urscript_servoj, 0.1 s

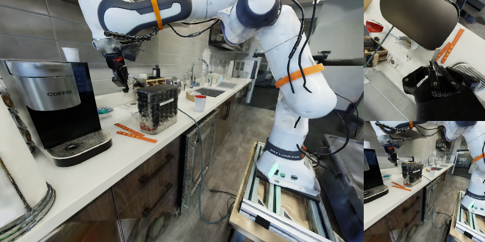R joints 11 31 23 -72 -34 97 1, 664 238 218, 12 -34 -93, -56 75 -35, 12. Camera 90 635 354, 49 -77 -40, -83 -55 5
servoj([0.1882, 0.5463, 0.4100, -1.2640, -0.5931, 1.6905, 0.0128])
rq_move(221)

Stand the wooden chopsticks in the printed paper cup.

servoj([0.1811, 0.6563, 0.3978, -1.0982, -0.6188, 1.6181, -0.1972])
rq_move(255)
